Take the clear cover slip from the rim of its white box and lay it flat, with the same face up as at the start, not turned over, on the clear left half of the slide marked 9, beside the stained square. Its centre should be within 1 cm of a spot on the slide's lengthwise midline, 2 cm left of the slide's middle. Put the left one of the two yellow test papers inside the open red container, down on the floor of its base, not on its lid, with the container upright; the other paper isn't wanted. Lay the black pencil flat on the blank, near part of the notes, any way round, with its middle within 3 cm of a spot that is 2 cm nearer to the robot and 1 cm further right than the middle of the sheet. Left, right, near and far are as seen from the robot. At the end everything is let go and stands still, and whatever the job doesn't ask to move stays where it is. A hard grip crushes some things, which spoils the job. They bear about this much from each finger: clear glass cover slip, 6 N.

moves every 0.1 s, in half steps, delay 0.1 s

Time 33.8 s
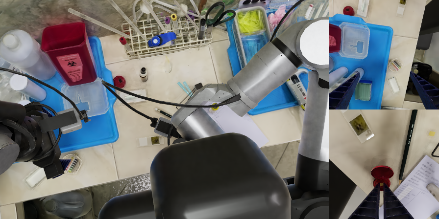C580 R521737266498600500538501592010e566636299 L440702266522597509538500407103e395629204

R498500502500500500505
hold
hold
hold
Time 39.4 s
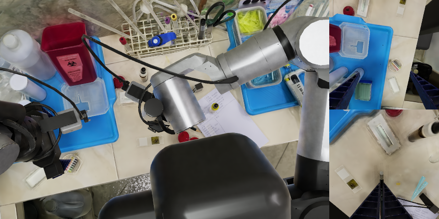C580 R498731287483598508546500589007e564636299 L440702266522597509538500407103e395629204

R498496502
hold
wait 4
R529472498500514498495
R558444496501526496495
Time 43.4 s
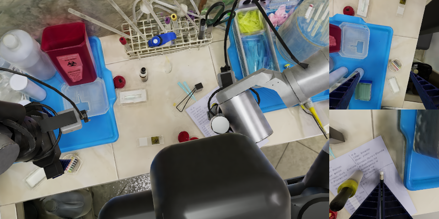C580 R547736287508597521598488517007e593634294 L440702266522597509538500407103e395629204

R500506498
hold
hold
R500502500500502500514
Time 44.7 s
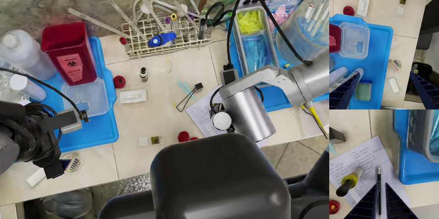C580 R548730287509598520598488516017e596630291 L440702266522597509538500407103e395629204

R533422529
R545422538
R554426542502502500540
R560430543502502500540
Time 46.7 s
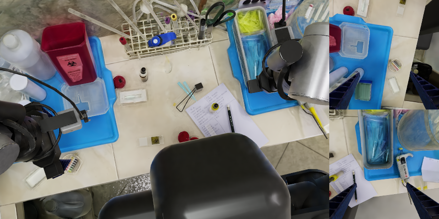C580 R569701301509597520598488516103e621624266 L440702266522597509538500407103e395629204

hold
hold
hold
hold
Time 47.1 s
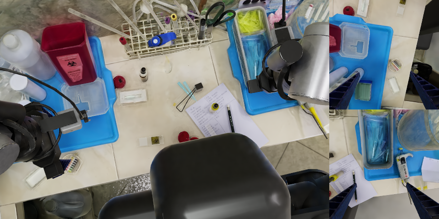C580 R569701301509597520598488516103e621624266 L440702266522597509538500407103e395629204

done
